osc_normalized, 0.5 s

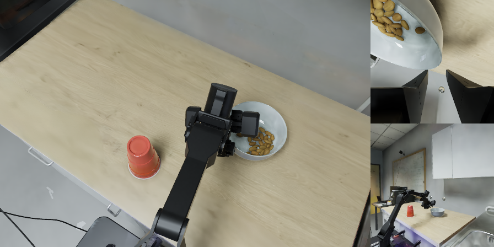R 580 88 96, 72 4 -69, -27 94 -23, 29. Camera 179 -15 756, 42 25 -87, 51 -86 0

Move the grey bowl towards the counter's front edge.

[-0.009, -0.011, -0.074, 0.049, 0.106, 0.013, 0.35]
